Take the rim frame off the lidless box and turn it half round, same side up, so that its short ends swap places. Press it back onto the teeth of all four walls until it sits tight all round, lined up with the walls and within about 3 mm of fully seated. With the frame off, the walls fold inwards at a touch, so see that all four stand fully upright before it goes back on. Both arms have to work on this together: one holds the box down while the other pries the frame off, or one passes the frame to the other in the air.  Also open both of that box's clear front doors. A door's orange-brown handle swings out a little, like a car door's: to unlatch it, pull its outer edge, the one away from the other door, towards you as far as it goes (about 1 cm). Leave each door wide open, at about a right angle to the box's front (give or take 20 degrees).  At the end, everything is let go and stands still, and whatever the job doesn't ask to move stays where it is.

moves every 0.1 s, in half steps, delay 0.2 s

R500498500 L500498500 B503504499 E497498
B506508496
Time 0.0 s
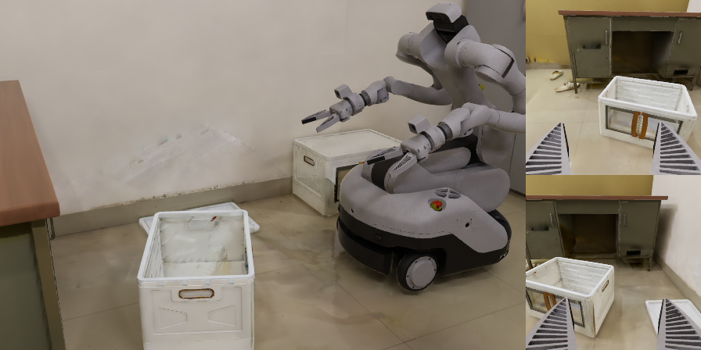C520 R545645781414535463461499592119e702622830 L592650666414537464461498592119e745622724 E500536

B509512494
B511516493
B512517492
B513518492
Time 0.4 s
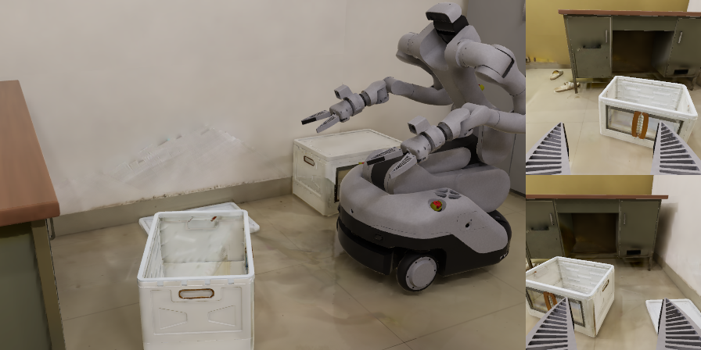C520 R545646780414535464461499592119e702622828 L591650665414537464461498592119e745622722 E500536

B513518492
B513518492
B513518492
B513518492
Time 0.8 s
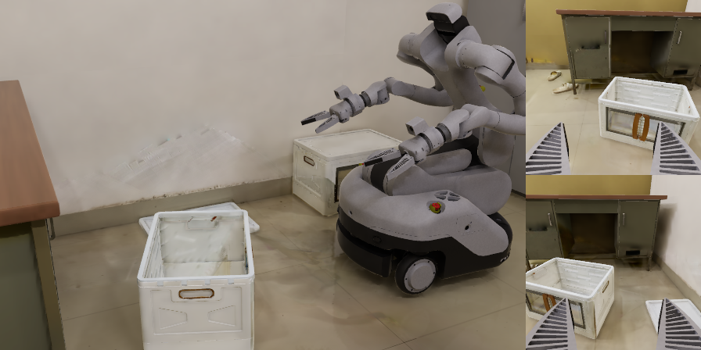C520 R544646778413535465463499593119e702622823 L589650662414537466462498593119e743622716 E500536

B513518492
B514518492
B514519492
B514519492
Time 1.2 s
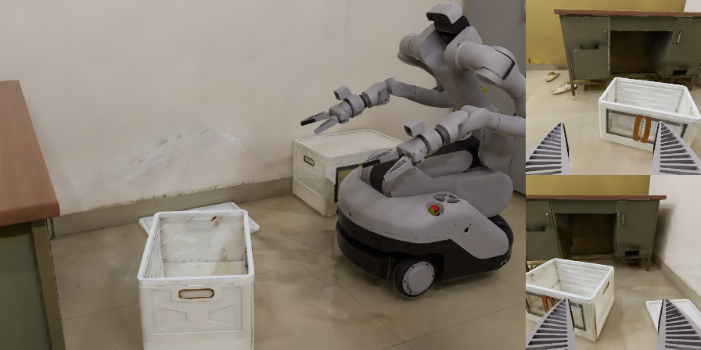C520 R543646775413535466464499593119e701622818 L586650658413537467464498593119e741623710 E500536

B513519492
B513518492
B513518493
B513518492
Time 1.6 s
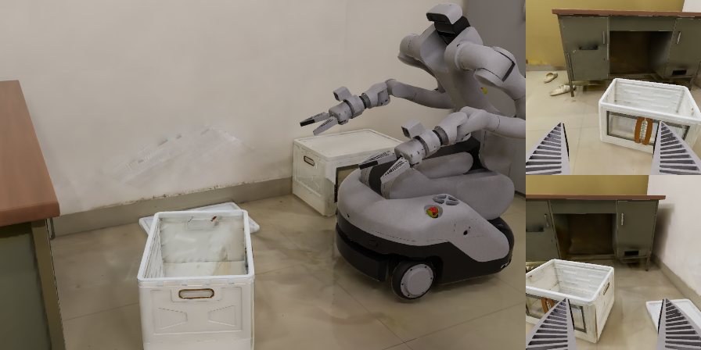C520 R542646772412535468466499594119e701622812 L583650654413537468465498594119e739623704 E500536

B513518492
B513518492
B513518492
B513518493
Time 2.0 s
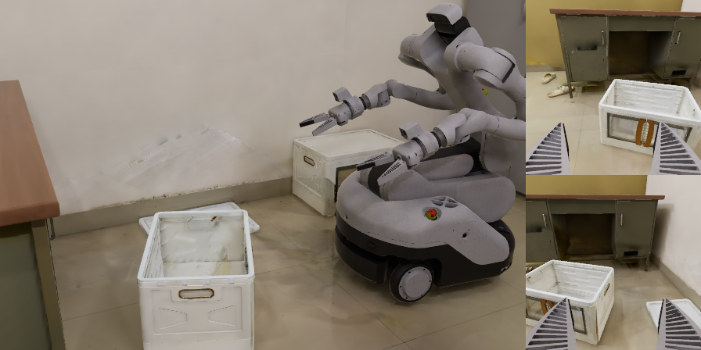C520 R541646769411535469467499594119e701622807 L580650651412537470467498594119e737623698 E500536

B514519492
B514519492
B514519492
B513519492
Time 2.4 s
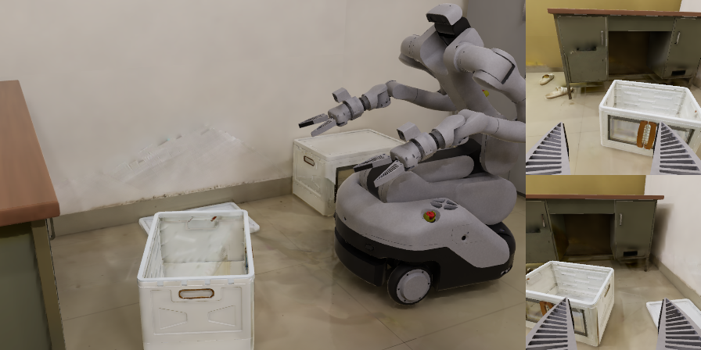C520 R540646766411535471469499595119e700622801 L577650647412537471468498595119e734623692 E500536

B513518492
B513518492
B513518492
B513518492
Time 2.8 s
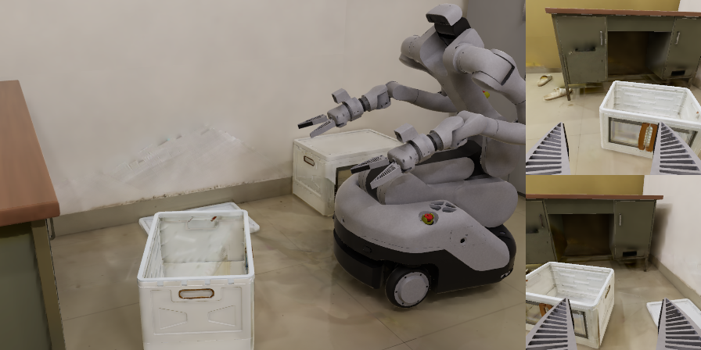C520 R539646763411535472470499595119e699622795 L574650644411537473470498595119e732623686 E500536

B513518492
B513518492
B513518493
B513519492
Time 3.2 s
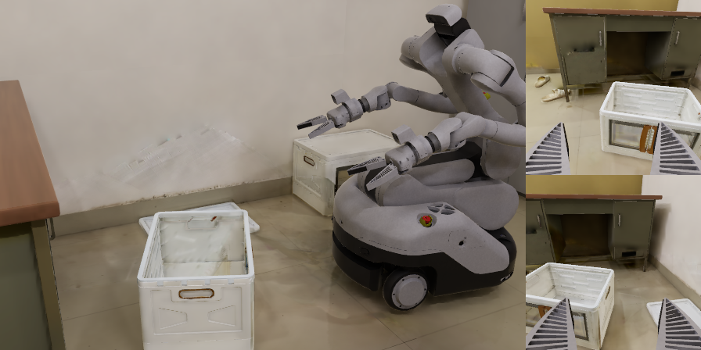C520 R537646760410535474472499596119e699622790 L570650640411537474471498596119e729623680 E500536

B513519492
B513519492
B513519492
B513518492
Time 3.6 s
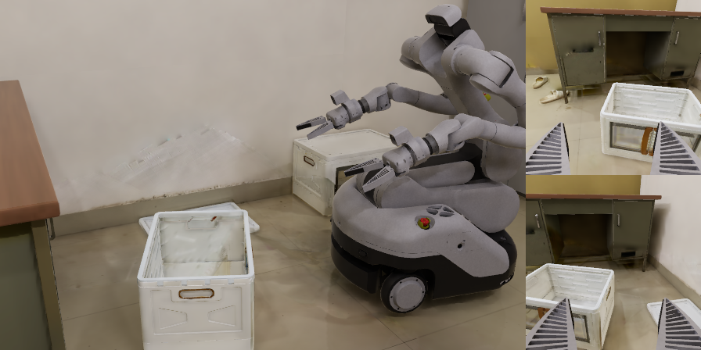C520 R536646757410535475473499596119e698622785 L567650637410537476473498596119e727623674 E500536

B513518492
B513518492
B513518493
B514518492
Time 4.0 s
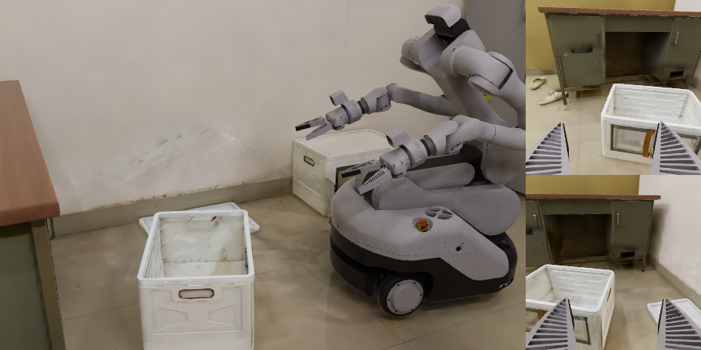C520 R535646754409535477475499597119e697622779 L564650634410537477475498597119e724623668 E500536

B514518492
B514519492
B513519492
B513519493
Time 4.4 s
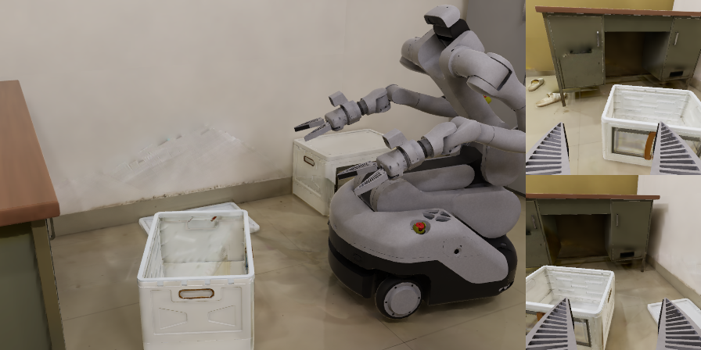C520 R533646752409535478476499597119e696622774 L560650630410537478476498597119e721623662 E500536

B513519492
B513518492
B513518492
B513518492
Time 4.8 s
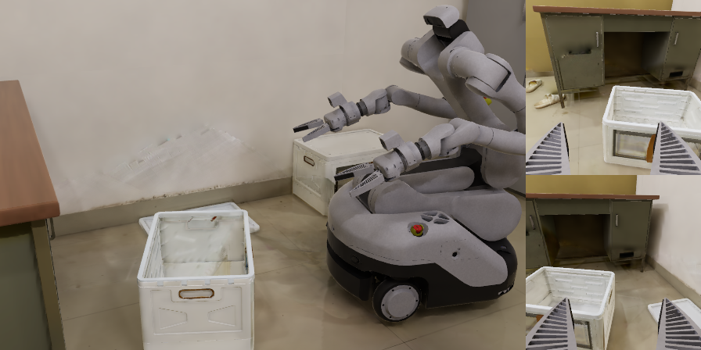C520 R532646749409535479478499598119e695622768 L557650627409537480478498597119e718623656 E500536

B513518493
B513519492
B513519492
B513519492
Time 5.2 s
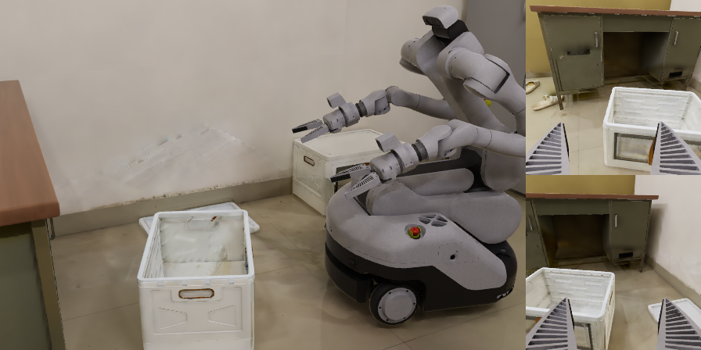C520 R530646746408535481479499598119e693622763 L554650624409537481479498598119e715623650 E500536

B513518492
B513518492
B513518492
B513518492
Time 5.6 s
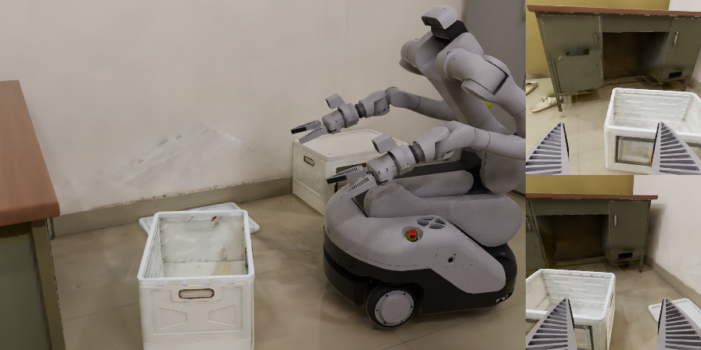C520 R529646743408535482481499598119e692622757 L550650621409537483481498598119e712623645 E500536

B513519492
B513519492
B513519492
B513519492
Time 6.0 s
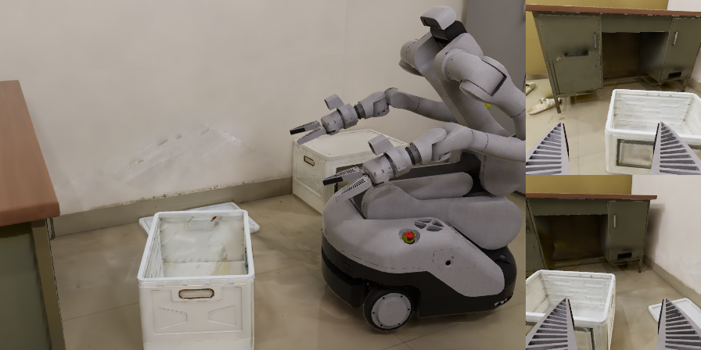C520 R527646740408535484483499598119e691622752 L547650618408537484482498598119e709623639 E500536

B513518492
B513518493
B513518492
B513518492
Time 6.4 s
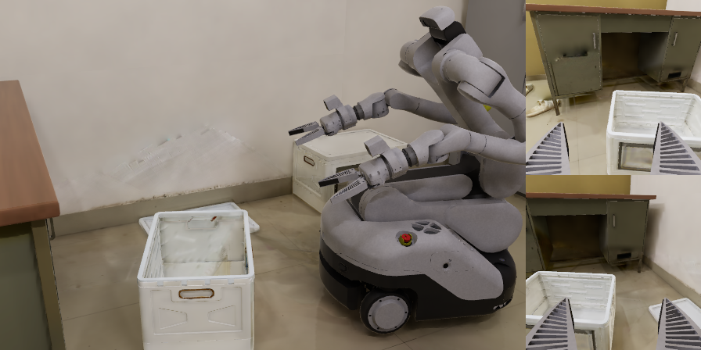C520 R526646738407535485484499599119e689622747 L543650615408537486484498599119e706623633 E500536

B513519492
B513519492
B513519492
B513519493
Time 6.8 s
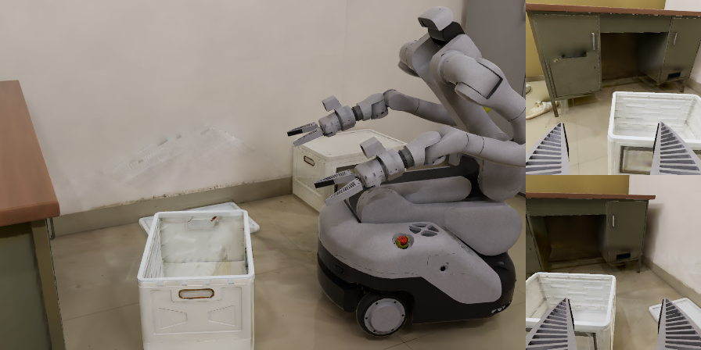C520 R524646735407535487486499599119e688622741 L539650612408537487486498599119e702623628 E500536

B513518492
B512518492
B512518492
B512518492
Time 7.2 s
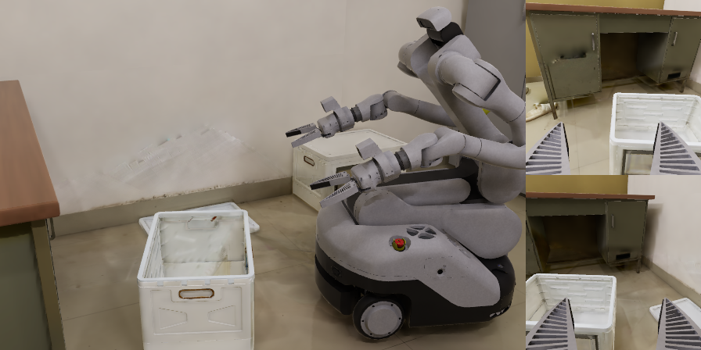C520 R522646733407535488487499599119e686622737 L536650609408537489487498599119e699623623 E500536

B513519493
B513519493
B513519492
B513519492
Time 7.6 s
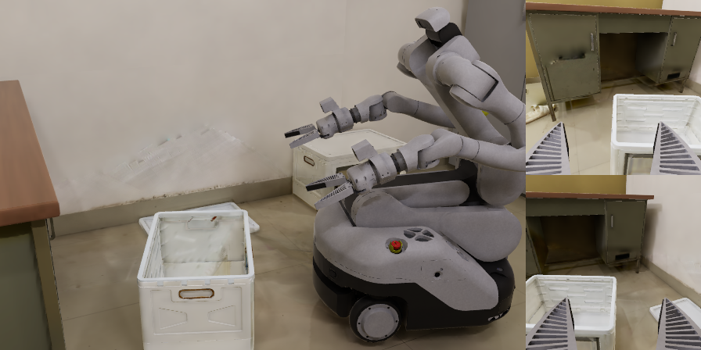C520 R520646730407535490489499599119e685622731 L532650606408537490489498599119e695623617 E500536

B513518492
B510514494
B507510497
B504507499
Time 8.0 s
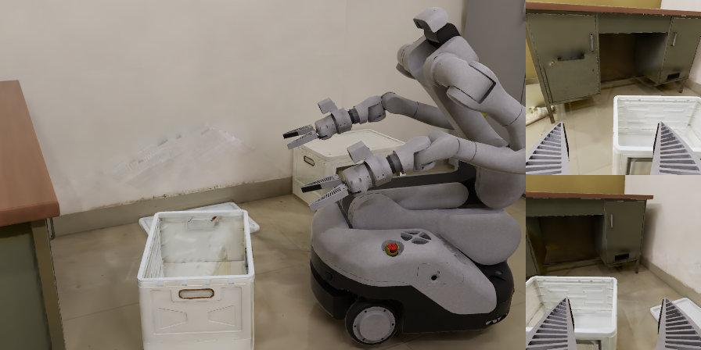C520 R519646727407535491491499600119e683622726 L528650603408537492490498600119e692623612 E500536

hold
hold
hold
hold
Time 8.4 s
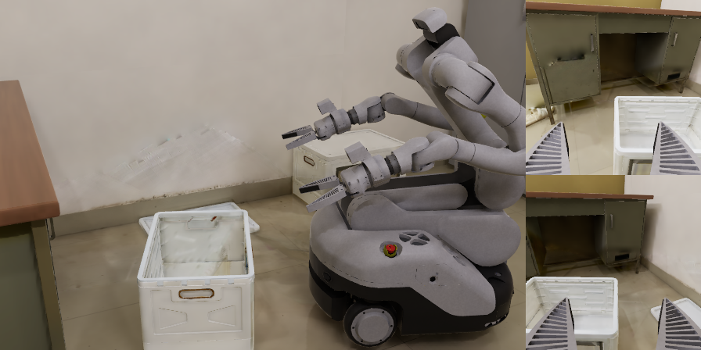C520 R518646726407535492491499600119e682623724 L527650602408537492491498600119e690623610 E500536

hold
R499514492500498498461
R495526484502494494461
R492546471503490490481
R489556461503486486500
R489552465503488488500
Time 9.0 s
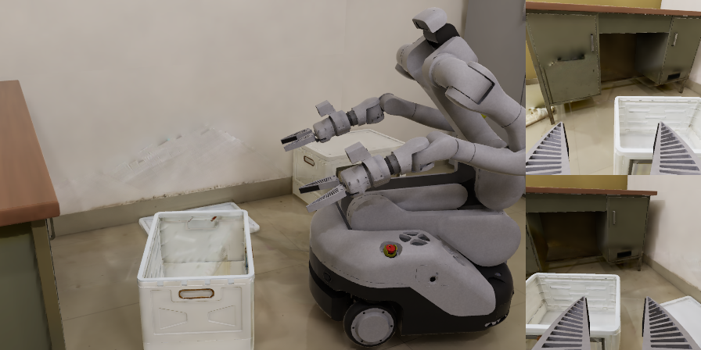C520 R517649723408538490488499599076e680624725 L527650602408537492491498600119e690623610 E500536

R487550465505488490500
R487558463505486486500
R487562461503484486500
R488534475503490492500
